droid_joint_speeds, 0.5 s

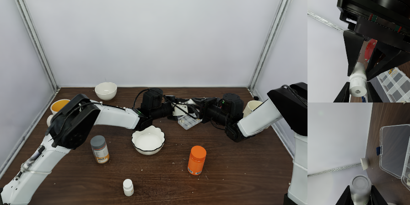R joints 21 112 44 58 -16 96, 451 -176 122, 79 60 -16, -21 1 -98, 28. L joints -48 145 105 32 12 62, 442 -143 124, 50 -86 -13, -49 -15 -86, 24. Camera -193 -8 648, 78 1 -63, 1 -100 0

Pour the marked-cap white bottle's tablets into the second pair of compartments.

[0.00, 0.00, 0.01, -0.01, 0.00, 0.00, 1.00, 0.00, 0.00, 0.02, -0.03, 0.03, 0.26, 1.00]
